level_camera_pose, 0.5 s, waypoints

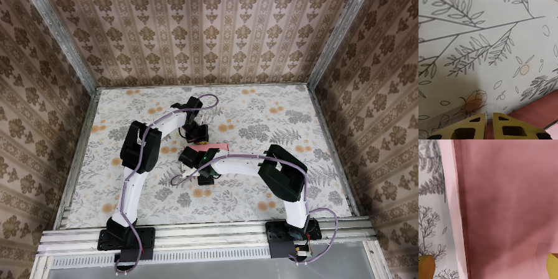R -5 902 405, -3 91 41, -9 -41 91, 77. L -8 912 541, 45 89 -3, 89 -45 -2, 0. Camera 935, 1 86 52, 100 -1 0
R499725351497591541491459591077 L498728385545589497589455498000

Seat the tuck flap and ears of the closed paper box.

R499727351497591542491458590078 L498728385545589497589454499000
